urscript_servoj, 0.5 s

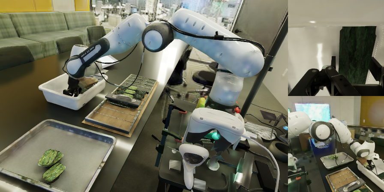R joints 7 71 -3 -64 17 144 -10, 786 96 18, 17 15 -97, -7 99 14, 59. Camera 123 716 586, 28 -82 -50, -92 -38 12
servoj([0.1291, 1.2329, -0.0461, -1.1113, 0.2983, 2.5189, -0.1662])
rq_move(84)

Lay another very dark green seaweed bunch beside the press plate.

servoj([0.1302, 1.2356, -0.0434, -1.1112, 0.2981, 2.5354, -0.1682])
rq_move(88)
